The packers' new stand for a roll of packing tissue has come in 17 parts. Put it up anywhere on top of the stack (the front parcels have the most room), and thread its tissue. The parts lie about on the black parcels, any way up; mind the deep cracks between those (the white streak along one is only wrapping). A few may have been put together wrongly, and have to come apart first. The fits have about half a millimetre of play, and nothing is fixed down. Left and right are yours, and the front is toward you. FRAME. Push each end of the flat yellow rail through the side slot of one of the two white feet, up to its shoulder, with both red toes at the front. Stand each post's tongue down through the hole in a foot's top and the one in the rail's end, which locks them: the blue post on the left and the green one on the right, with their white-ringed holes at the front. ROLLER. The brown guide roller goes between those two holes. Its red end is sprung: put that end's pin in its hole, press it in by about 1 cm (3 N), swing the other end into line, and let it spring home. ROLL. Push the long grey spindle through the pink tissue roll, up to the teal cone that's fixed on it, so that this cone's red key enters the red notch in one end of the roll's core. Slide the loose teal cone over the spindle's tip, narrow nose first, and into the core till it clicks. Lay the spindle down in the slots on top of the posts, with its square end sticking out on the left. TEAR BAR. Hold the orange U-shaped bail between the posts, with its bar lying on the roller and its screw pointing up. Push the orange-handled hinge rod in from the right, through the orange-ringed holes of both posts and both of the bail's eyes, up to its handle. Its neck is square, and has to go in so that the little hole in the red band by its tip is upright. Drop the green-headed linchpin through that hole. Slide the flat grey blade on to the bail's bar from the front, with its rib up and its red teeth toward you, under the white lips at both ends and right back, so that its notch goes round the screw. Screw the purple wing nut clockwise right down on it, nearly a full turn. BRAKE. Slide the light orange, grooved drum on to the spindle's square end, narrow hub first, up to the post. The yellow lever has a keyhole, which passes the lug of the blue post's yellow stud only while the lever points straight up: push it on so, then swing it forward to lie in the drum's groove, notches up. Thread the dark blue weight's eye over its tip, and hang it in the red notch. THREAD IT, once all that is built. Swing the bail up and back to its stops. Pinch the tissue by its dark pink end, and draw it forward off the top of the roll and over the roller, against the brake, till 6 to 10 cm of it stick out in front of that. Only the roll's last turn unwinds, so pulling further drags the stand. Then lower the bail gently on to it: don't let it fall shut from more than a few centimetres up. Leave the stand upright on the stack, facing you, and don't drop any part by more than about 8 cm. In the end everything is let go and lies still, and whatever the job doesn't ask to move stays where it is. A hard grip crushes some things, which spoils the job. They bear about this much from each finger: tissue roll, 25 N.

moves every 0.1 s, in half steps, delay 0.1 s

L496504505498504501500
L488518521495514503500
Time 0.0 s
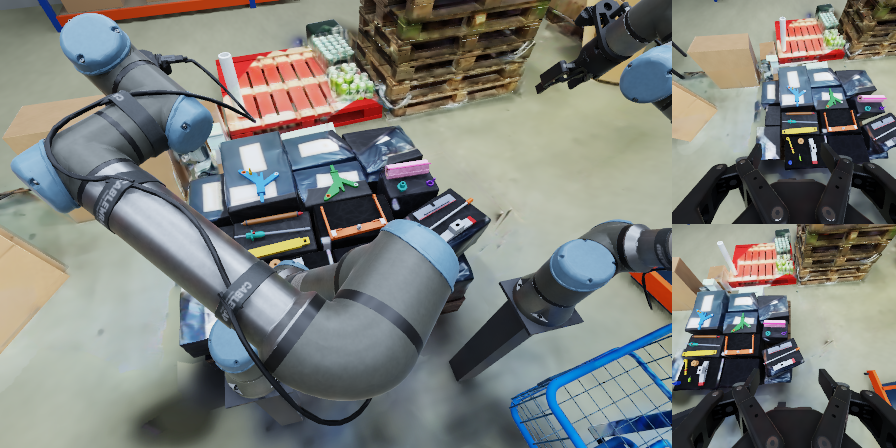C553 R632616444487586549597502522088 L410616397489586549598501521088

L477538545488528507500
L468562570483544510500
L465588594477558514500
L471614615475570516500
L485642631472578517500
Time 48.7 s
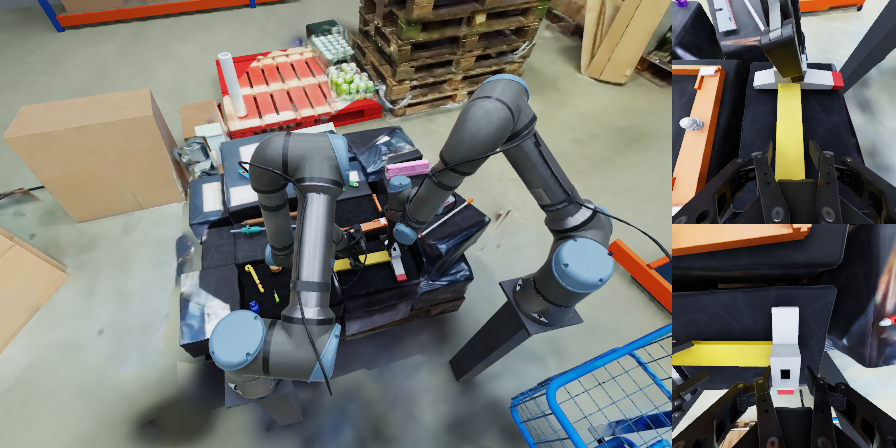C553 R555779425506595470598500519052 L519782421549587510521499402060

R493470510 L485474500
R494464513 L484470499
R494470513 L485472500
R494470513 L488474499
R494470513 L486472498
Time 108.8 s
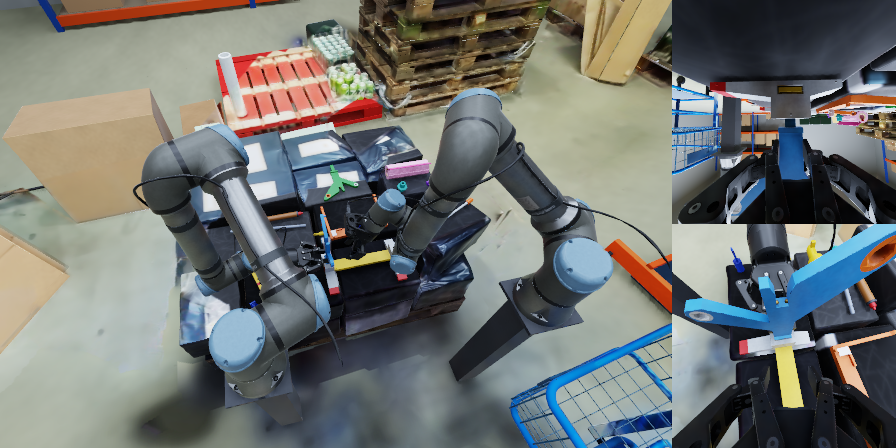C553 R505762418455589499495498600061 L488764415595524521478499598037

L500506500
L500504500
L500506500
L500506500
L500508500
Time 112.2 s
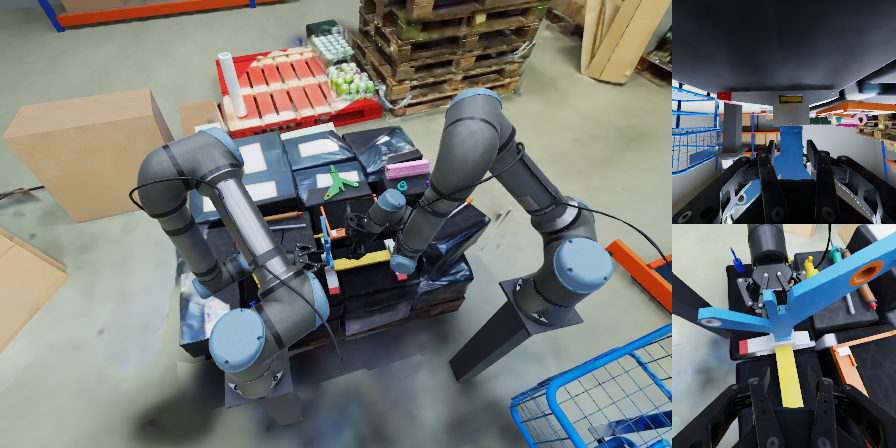C553 R505762418455589499495498600061 L485766414595524521478500598052

L482494497
L482494497
L484496498
L487496501
L489496501
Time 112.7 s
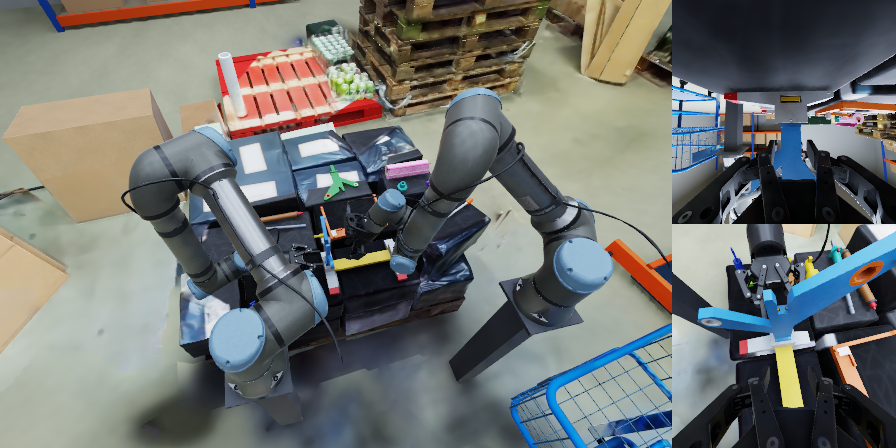C553 R505762418455589499495498600061 L481765413595524521478500598052

L490496499
L488496499
L490496499
L490496499
L492498500
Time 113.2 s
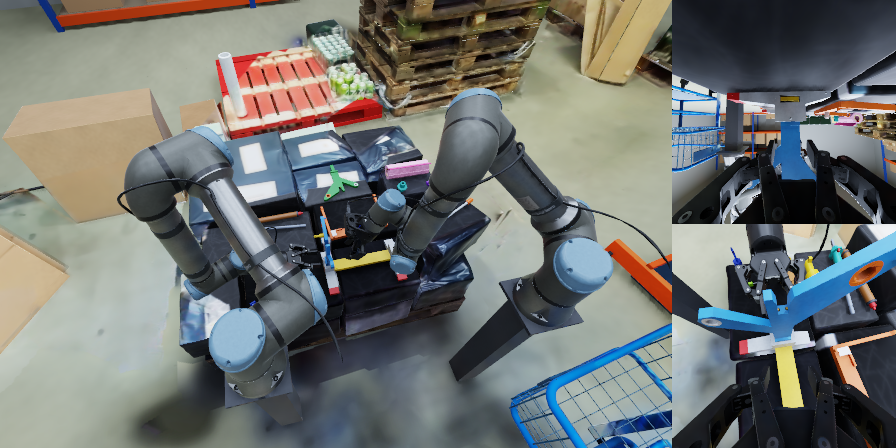C553 R505762418455589499495498600061 L479765412595524521478500598052

L492498500
L494498500
L492496500
L494496500
L494496500
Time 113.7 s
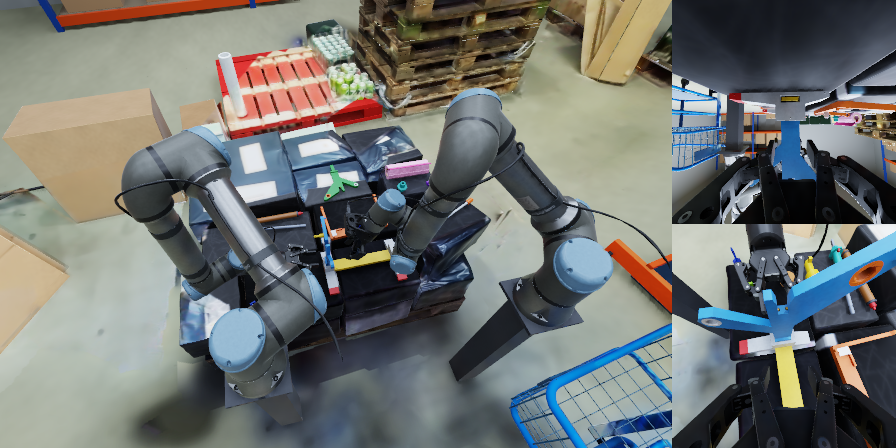C553 R505762418455589499495498600061 L477764412595524521478500598052

L494498500
L494498500
L494498500
L494498500
L492498500
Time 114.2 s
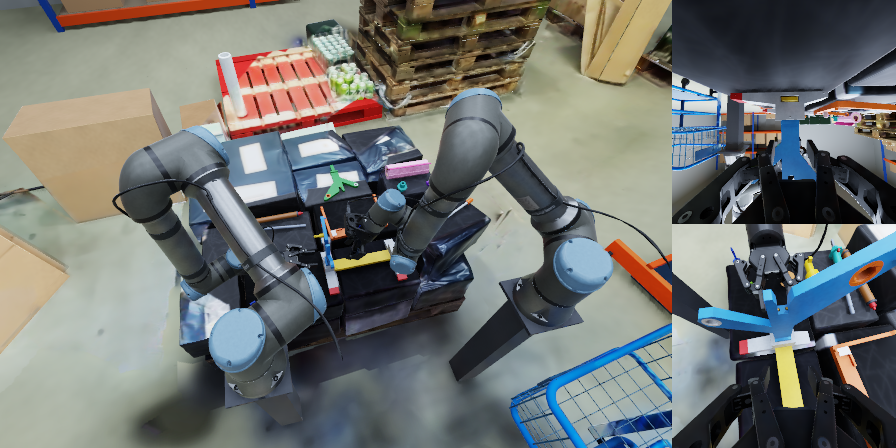C553 R505762418455589499495498600061 L476764412595524521478500598052

L494498500
L496498501
L498498501
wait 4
R495502509500502500500
R488508536500506500500
R477516574499510498500
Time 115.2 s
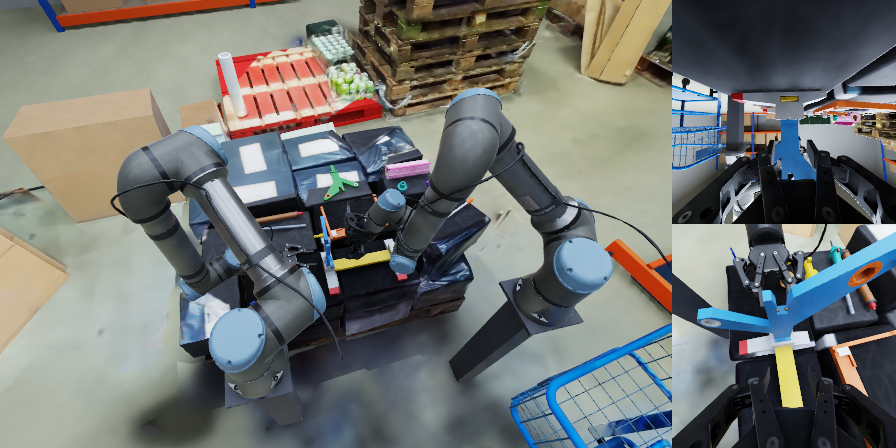C553 R504762419455589500496498600061 L475764412595524521478499598052

R471522616499514496500
R469522651498518493500
R477522683498522491500
R489518705496524491500
R506512718496524491500
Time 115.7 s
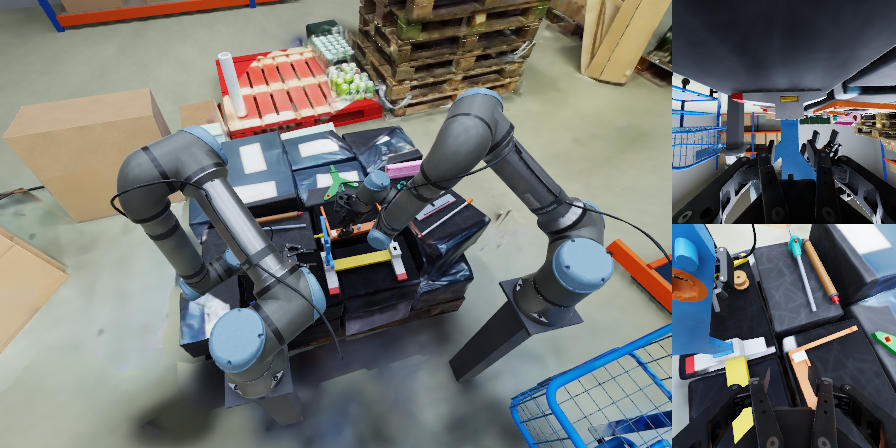C553 R498766450459591504509499600061 L475764412595524521478499598052

R524504723496524493500
R542498718496524493500
R556492703496524493500
R565488681495522495500
R565488652497518495500
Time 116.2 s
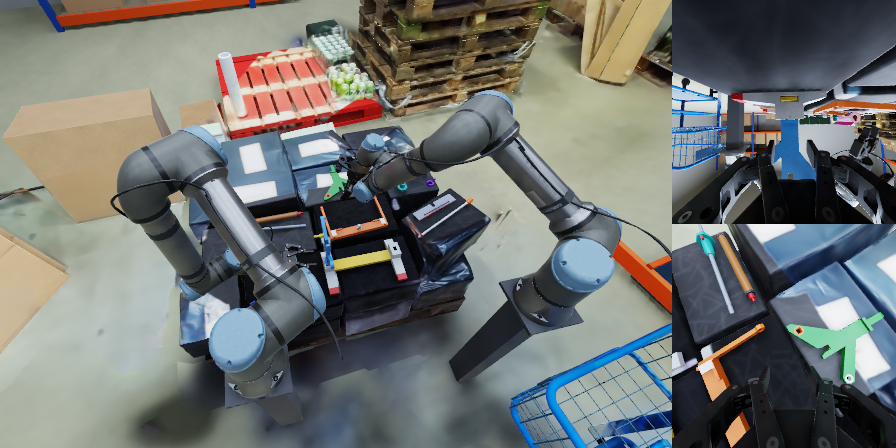C553 R506766499466594509528501596061 L475764412595524521478499598052

R555490612497512497500
R537494567497508497500
R517498528
R504502507
hold
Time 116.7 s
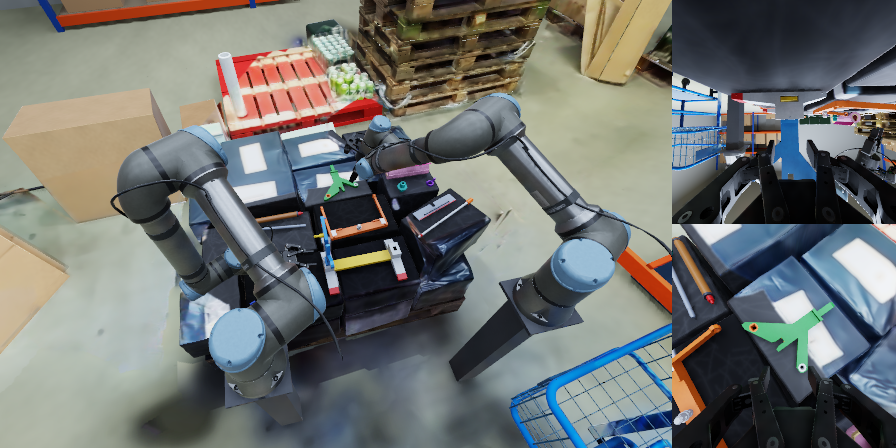C553 R515764519469595509536503593061 L475764412595524521478499598052

hold
hold
R500506506500500500480
R500510515500502500480
R499512518501504498480
R499510516
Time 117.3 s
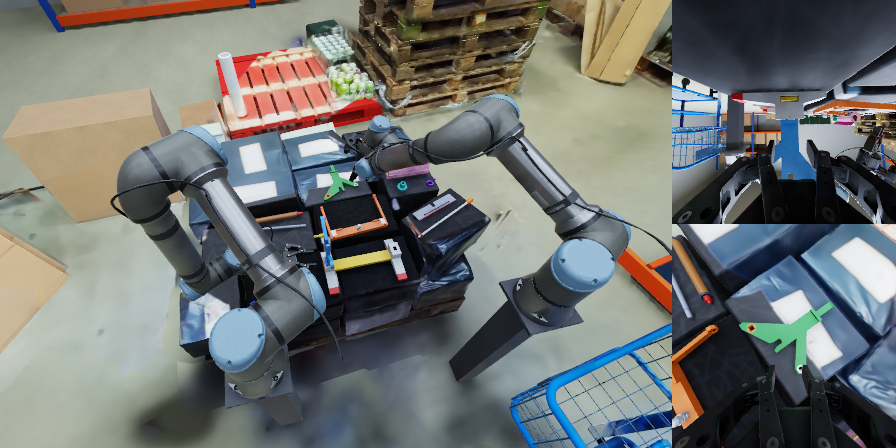C553 R515765520469595509536503593043 L475764412595524521478499598052

R500510515
R498508514500502500500
R500508515
R499506512498504499500
R501508511
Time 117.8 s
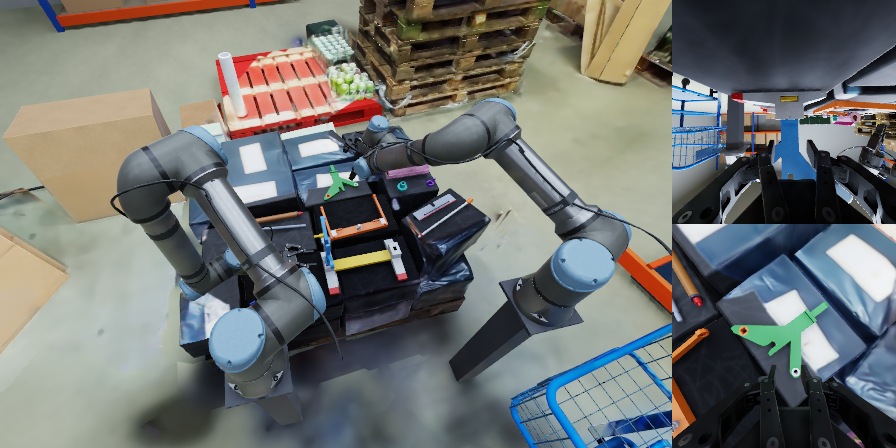C553 R515767524470595510538502592040 L475764412595524521478499598052

R500506508
R500506508
R500504506
R500504506501502498500
R500504506
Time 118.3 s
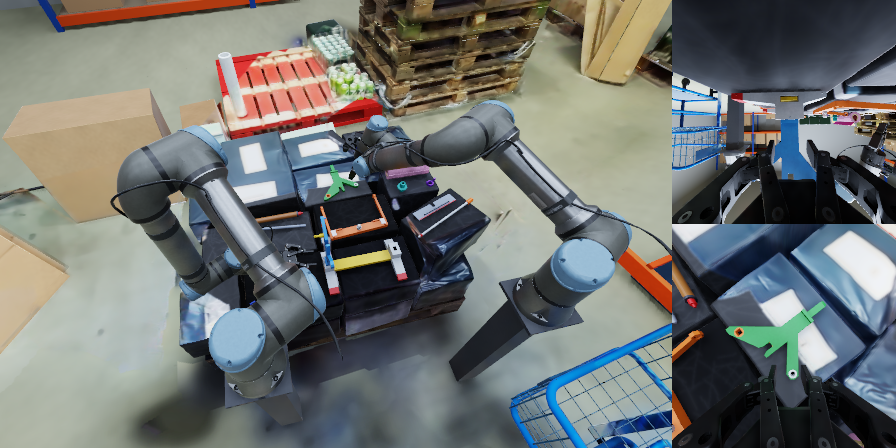C553 R515769525470595510539503592040 L475764412595524521478499598052

R500504506
R499504504
R499504504
R499504504
R501504504500502500500
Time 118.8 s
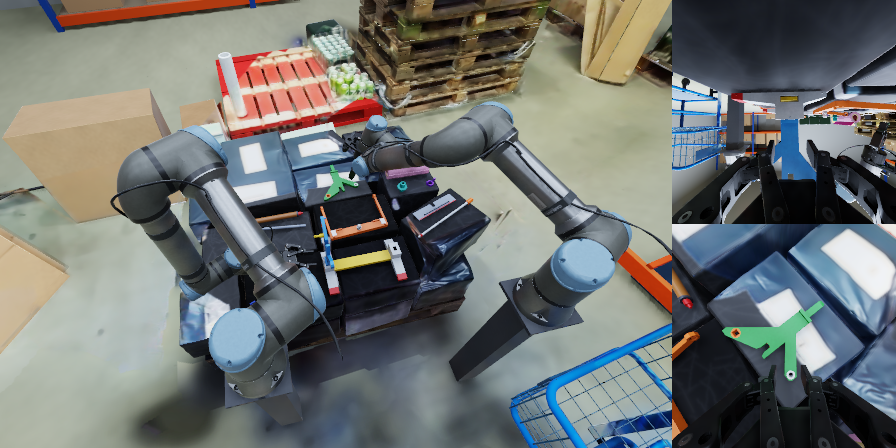C553 R514769527471595510540502592040 L475764412595524521478499598052

R501504504
R500504506
R498502506
R500502506
R500504506
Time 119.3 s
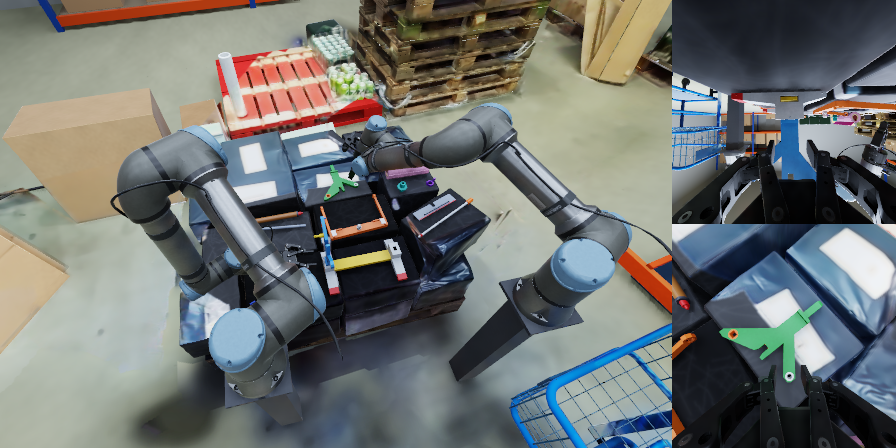C553 R514770528471595511541502591040 L475764412595524521478499598052

R501504504
hold
hold
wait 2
R498512501
R495522503
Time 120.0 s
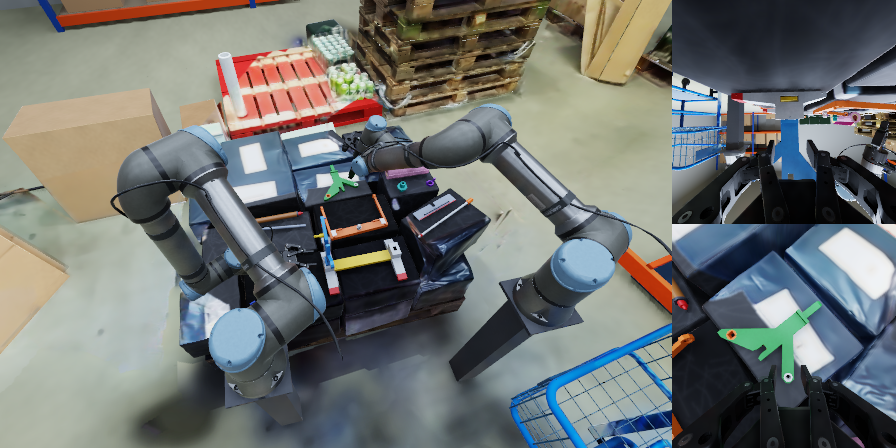C553 R514770528471595511541502591040 L475764412595524521478499598052

R491528504
R491524504
R491522504
R491520502
R491518502498502499500
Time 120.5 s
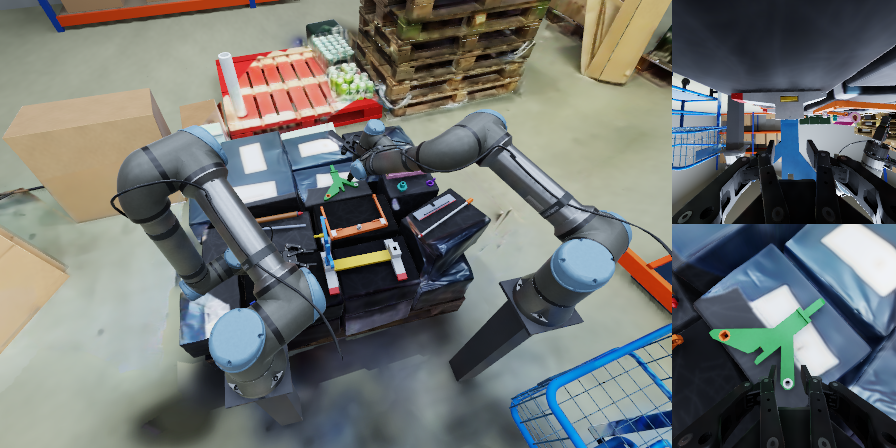C553 R513776529471595511541502591040 L475764412595524521478499598052

R492516500
R494516500
R494516500
R494512500
R494510500
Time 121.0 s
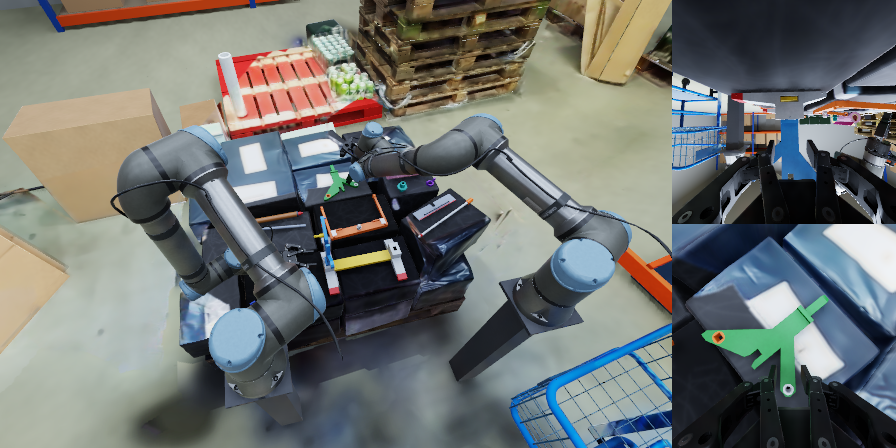C553 R512780530472595510542503591040 L475764412595524521478499598052

R494508498
R494508500
R496508501
R496508501
R496508499
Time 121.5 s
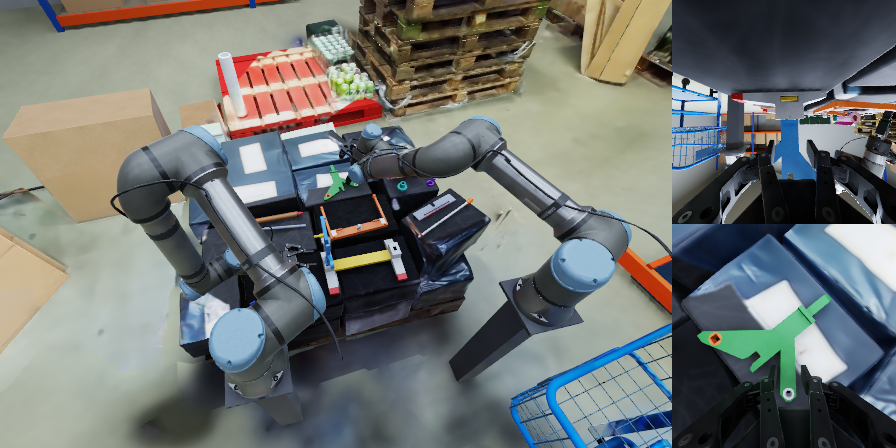C553 R511782530472595510542503591040 L475764412595524521478499598052

R496506499
R496506501
R496506501
R496506499
R496506499
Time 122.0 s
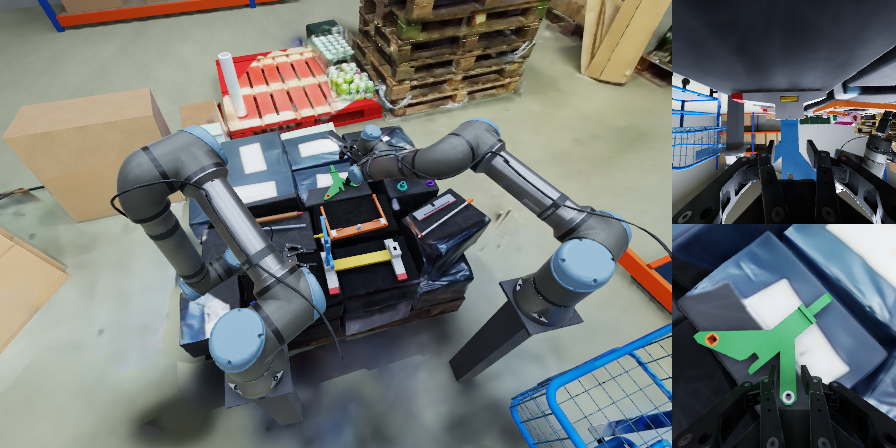C553 R511783530472595510542503591040 L475764412595524521478499598052

R496504501
R496504501
R496506499
R496506499
R496506499
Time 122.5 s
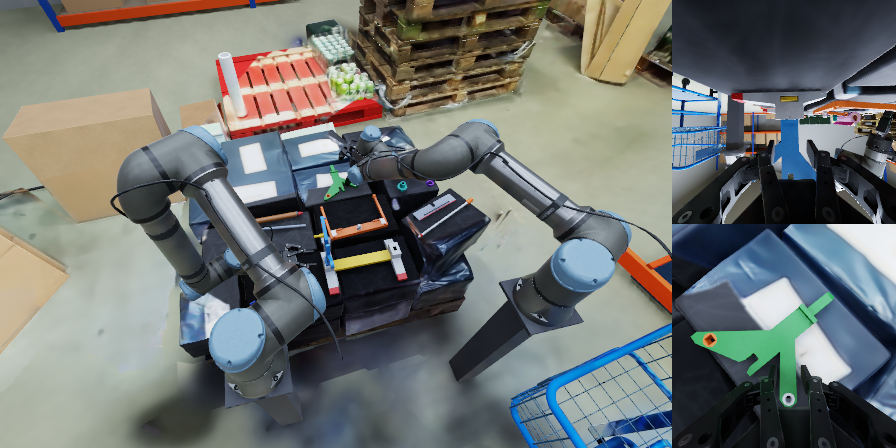C553 R511784530472595510542503591040 L475764412595524521478499598052

R496504501
R496504499
hold
hold
hold
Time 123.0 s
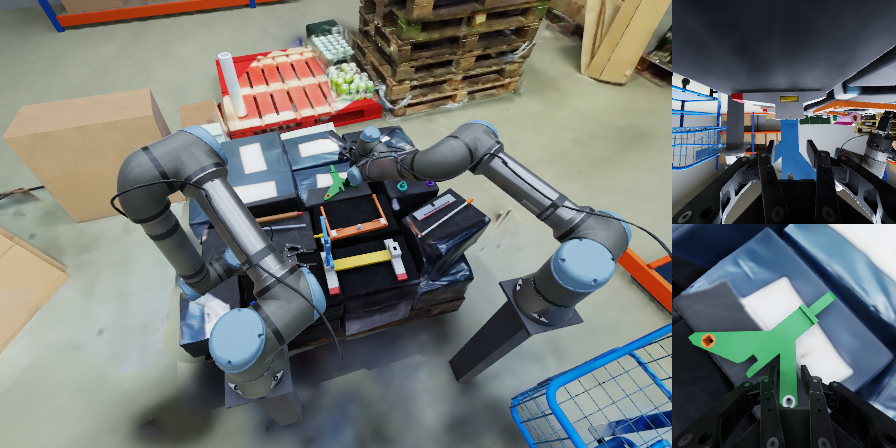C553 R510785530472595510542503591040 L475764412595524521478499598052

hold
R498500499501500498460
R500500500501500498460
R500500500500500500461
R500500500500500500475
R500500500500500500475
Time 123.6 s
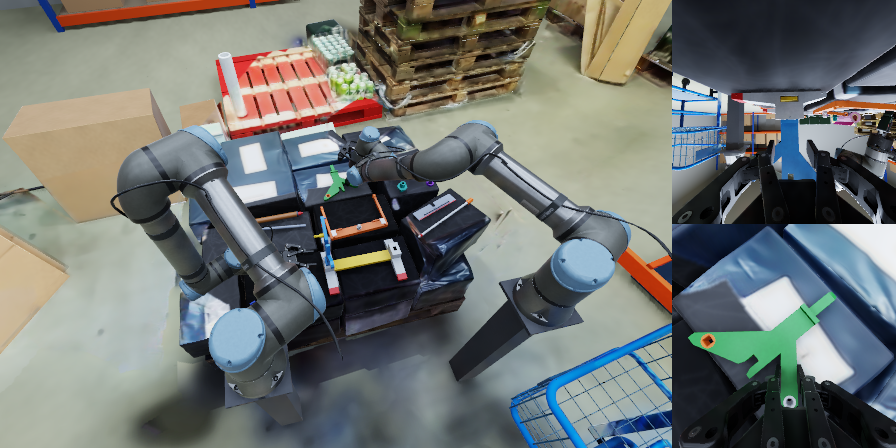C553 R510785530472595510542503591026 L475764412595524521478499598052

R502500501500500500475
hold
hold
hold
hold
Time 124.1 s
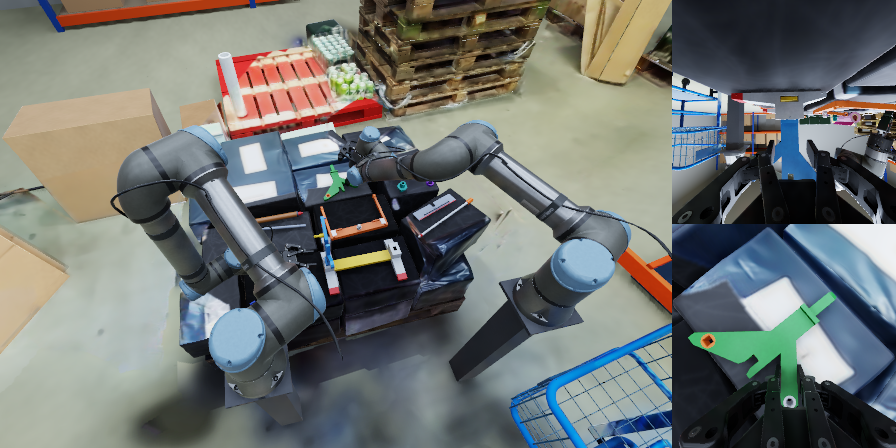C553 R510785530472595510542503591026 L475764412595524521478499598052

R500488500
R500476500
R500464500
R499460502
R499460502
R499462504
R497474503
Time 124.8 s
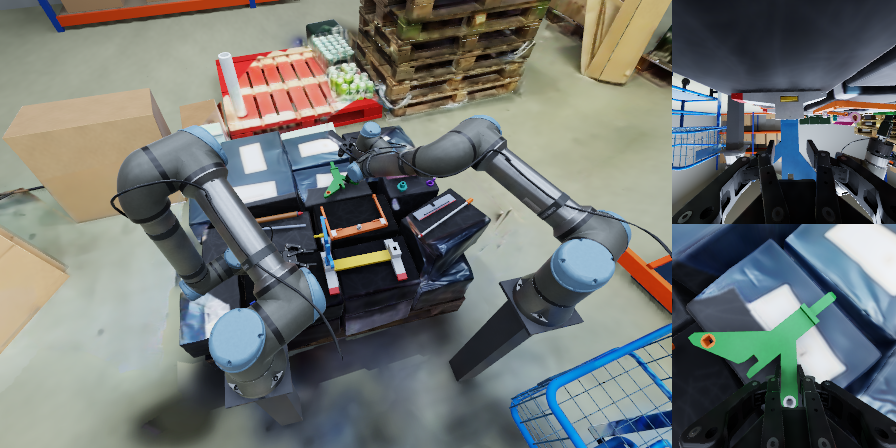C553 R510779530472595510542503591026 L475764412595524521478499598052

R498474501
R498470501
R498460501
R498460501
R499472502
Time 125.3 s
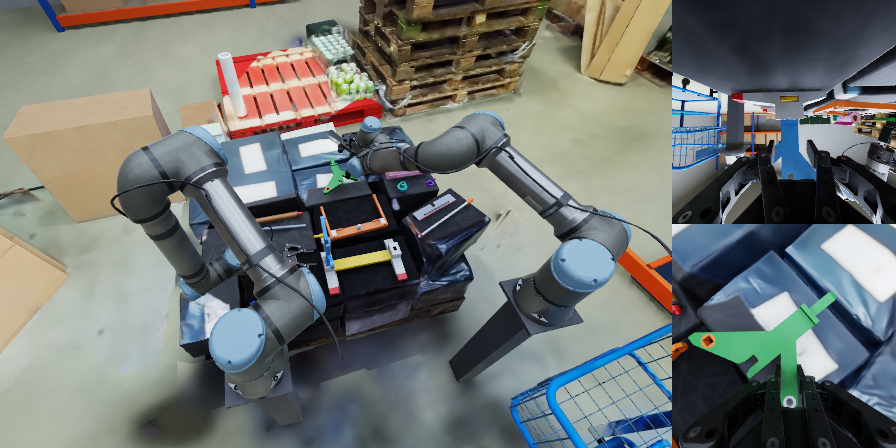C553 R510773530472595510542503591026 L475764412595524521478499598052

R498484501
R498494501
R498494501
R498494501
R498496501
hold
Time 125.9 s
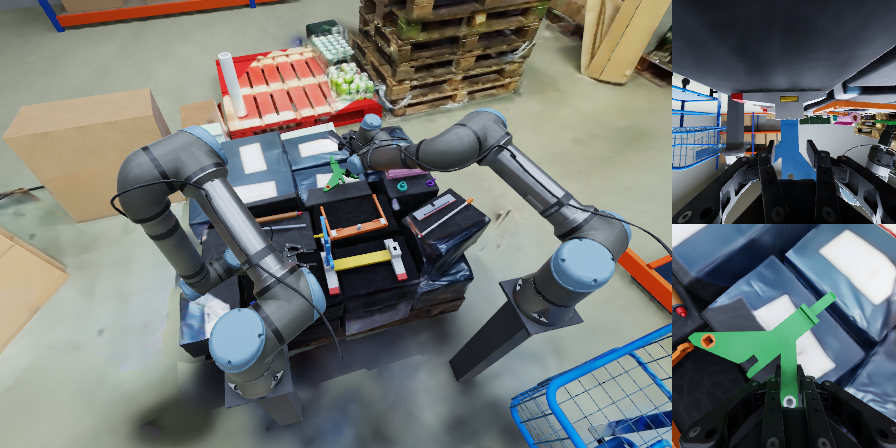C553 R510770530472595510542503591026 L475764412595524521478499598052

hold
hold
R500494494497506503490 L495490505496496499476
R502492486494512507490 L491478510492492500476
R504492478490516507490 L488470513488488499477
R506494479490516507490 L488470511488488499494
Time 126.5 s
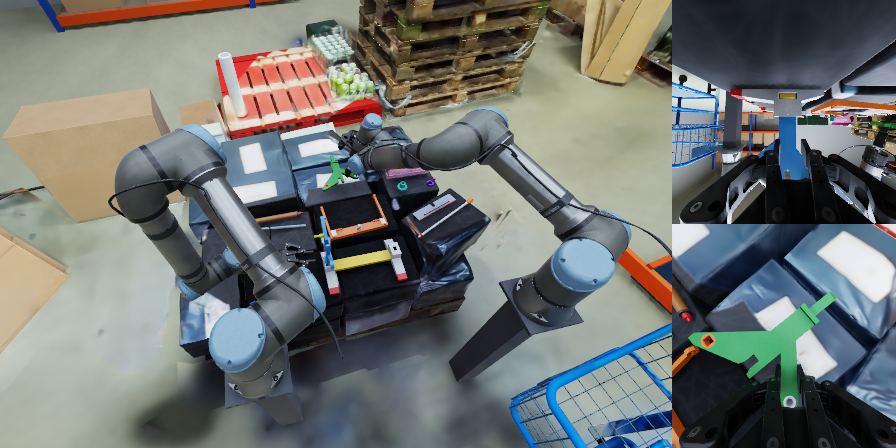C553 R510769528470595509546506589026 L474761413594525524475502597031

R505496483492510506490 L491480508490490497500
R506494481494510507490 L494482507490490497500
R507492477492512506490 L498484508488488499500
R506488471491516508490 L498480508486486498500
R506486471491514508490 L498482508486486498500
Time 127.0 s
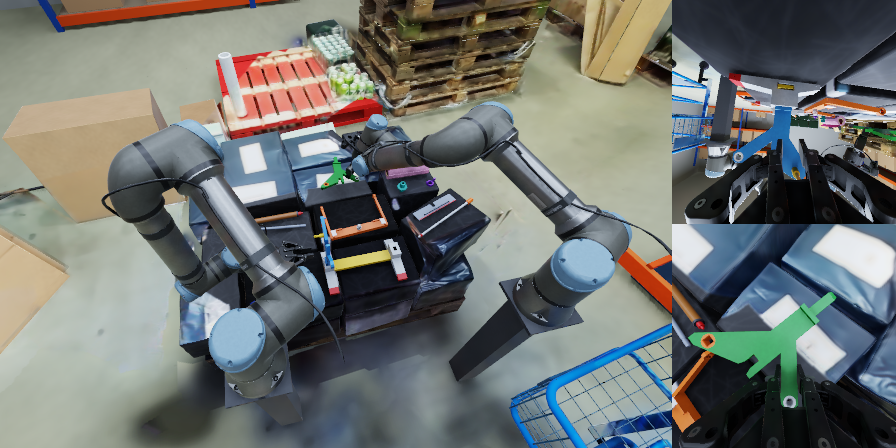C553 R511767524466594506554514583026 L472756415592526530467512594028

R506488473492512506490 L498484506488490499500
R506488473493512504490 L498484506488490499500
R506490473493512504490 L500484506490490499500
R507488469494512507490 L502484507490488497500
R504488470494510507490 L500484506490490497500
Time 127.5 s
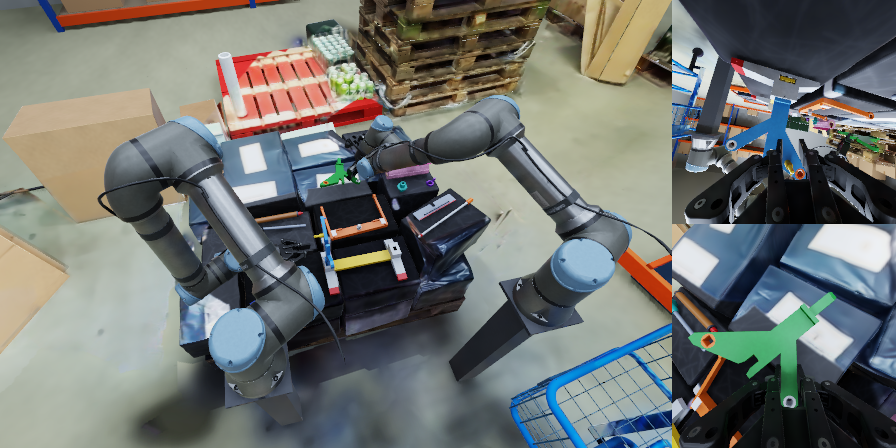C553 R512764517462592505561521576026 L472753416589528535459521589028

R505488468492510506490 L500484506488490497500
R502488470492510506490 L500484506488490499500
R505488468492510506490 L502484507490490499500
R504488470495510505490 L502484507490490499500
R505488468495510505490 L502484507492492500500
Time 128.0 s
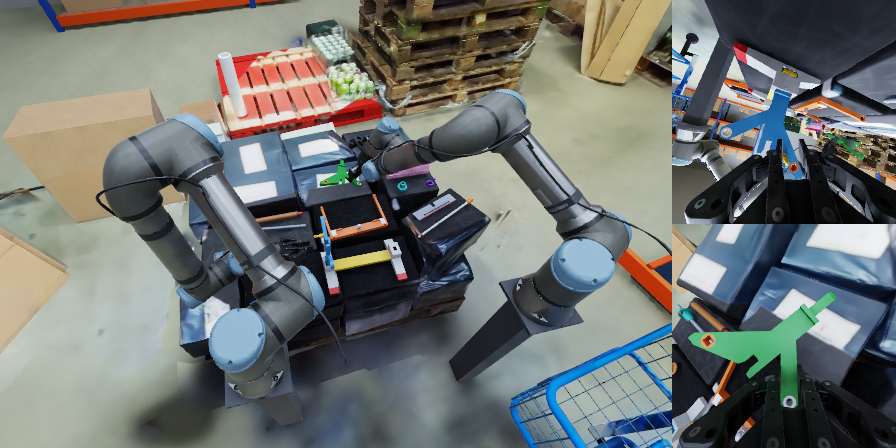C553 R513761511457590503566529570026 L472749418587530540452529583028

R505488468495510505490 L502484507490492499500
R505488468494510507490 L502484507490492497500
R504488470493510504490 L505484505490490497500
R504490472495508505490 L505486505492492498500
R504488470495508505490 L505486505492492500500
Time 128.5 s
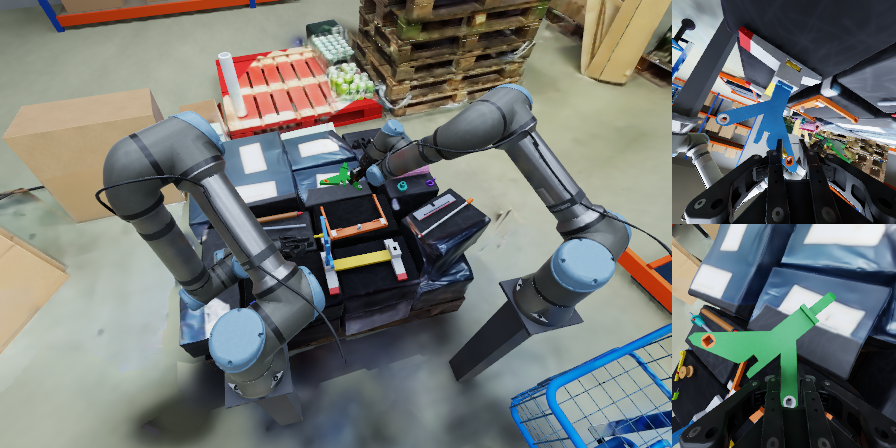C553 R514758504454589503570534563026 L472746420584532544447535577028

R504488470495508505490 L504486507492492500500
R505488468493510504490 L505484505490490499500
R505488468495510505490 L505484505490492497500
R505488468495510505490 L505484505490492497500
R505488468495508505490 L505484505492492498500
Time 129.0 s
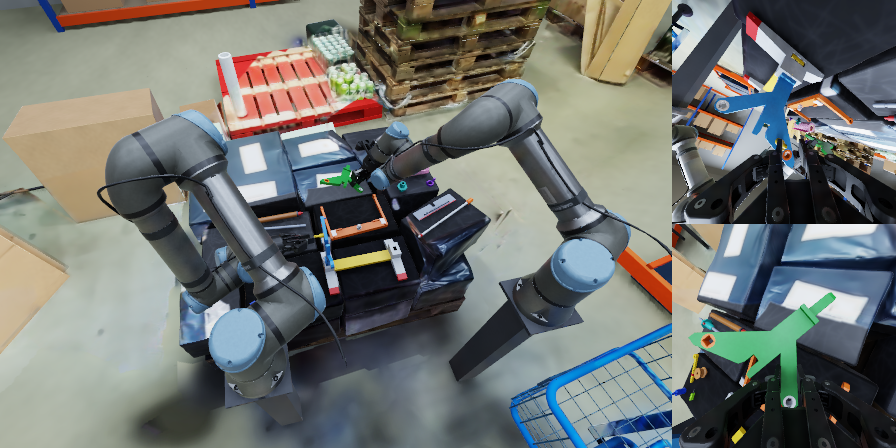C553 R515755498451587502573539556026 L473743421581535547442541570028

R504488470493508504490 L505484505492492500500
R505492476495506503490 L505490504494494498500
R504492478495506503490 L505490504494494498500
R505492474496508505490 L507488504492494498500
R505488468494510507490 L507486506490492499500
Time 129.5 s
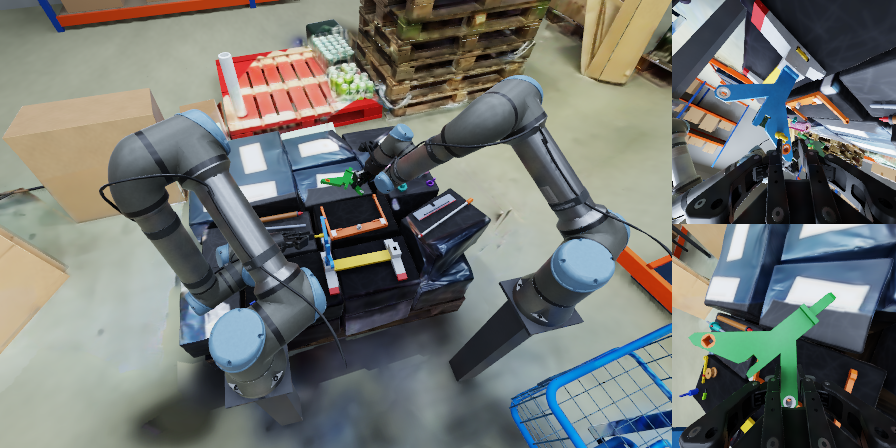C553 R516752492448586502575544550026 L473740422579536550438545565028

R505488468495510505490 L507486506490492499500
R504486470495508505490 L507486506490492499500
R505488468495508505490 L507486506490492497500
R505488468495508505490 L507486506492492498500
R505492476495506503490 L505490504494494498500
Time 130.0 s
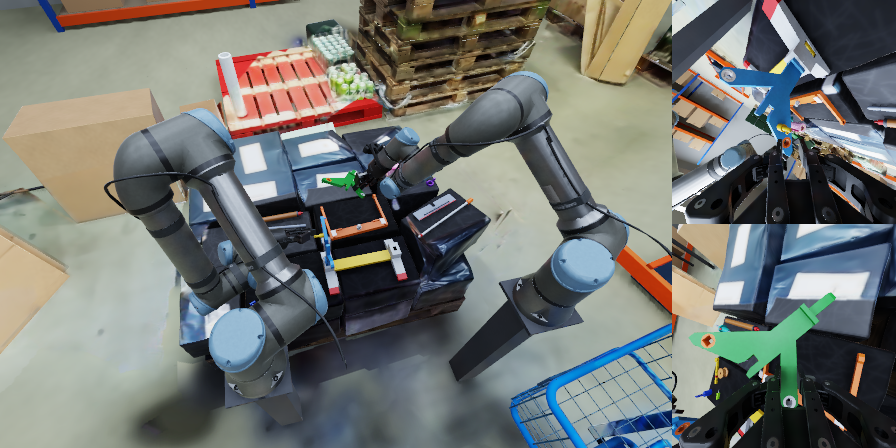C553 R517749485445583502576549543026 L474736424576540552435550557028

R504492478495506503490 L507490504492494498500
R505490474495508505490 L507488504492494500500
R505488468495510505490 L509484507490492499500
R505488468495510505490 L509484507490492499500
R504488470493510504490 L506486508490490497500
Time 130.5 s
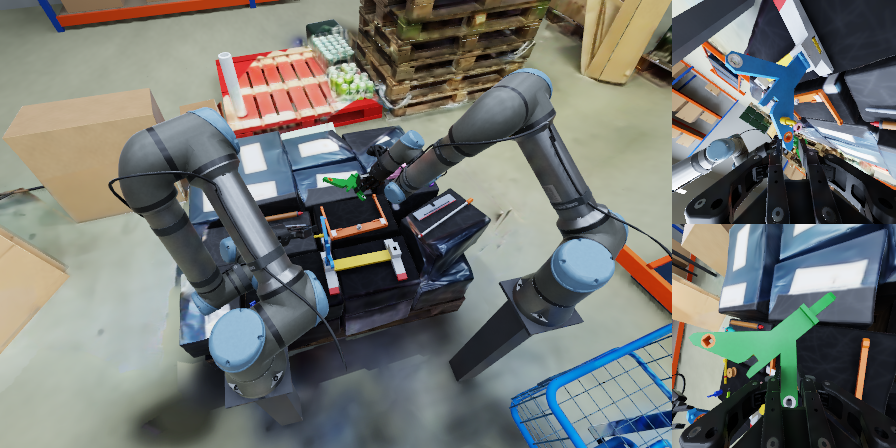C553 R518746480442582503577553536026 L475733426573542554432554550028

R505488468492510506490 L506484508490490497500
R504488470495508505490 L507486506492492498500
R504490470495508505490 L509486507490492499500
R506488473495510505490 L510486507490492499500
R506488471492512506490 L510484509488490499500
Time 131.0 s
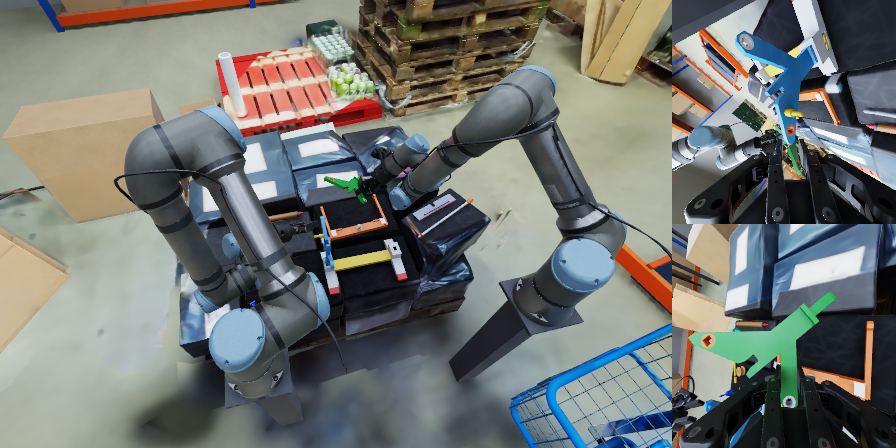C553 R519743473439579503577557528026 L476730428569545556429558540028

R505488468492512506490 L510482509490490499500
R505488468492512506490 L509482511490490499500
R505488468494510507490 L510484509490490499500
R504488470492512506490 L509484511488488499500
R504488470492512506490 L511482512488488499500
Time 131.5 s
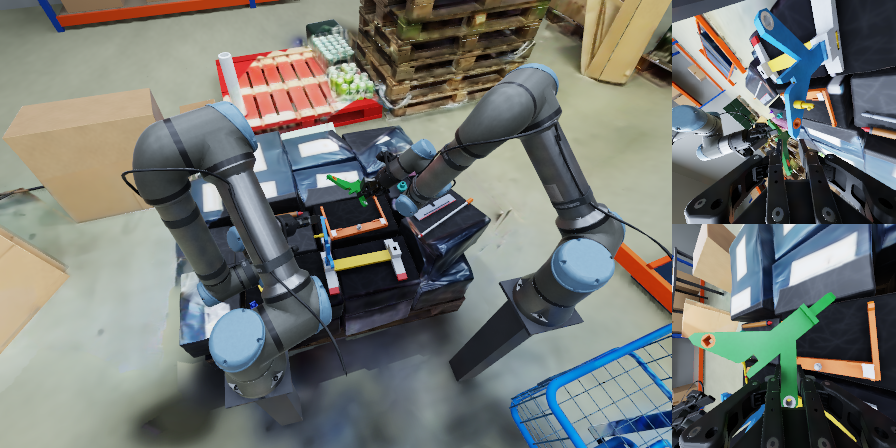C553 R520740467436576505576563517026 L478726430565550557427562529028

R505488468490514507490 L513480514486488498500
R507488469491514508490 L513480514486488498500
R506490473492512506490 L511482513488488499500
R505490476492514506490 L513482514486488498500
R504490478491516508490 L515482515486486498500
